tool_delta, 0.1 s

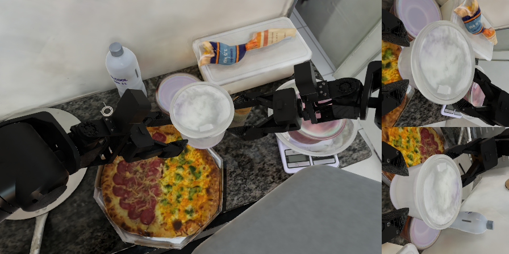R 95 589 290, -85 51 9, 11 1 99, 57. L -29 599 261, 67 63 40, 52 -1 -85, 57. Camera 754, 0 91 41, 100 0 0

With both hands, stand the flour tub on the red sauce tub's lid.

R513510507502502498498 L512490500500502500498
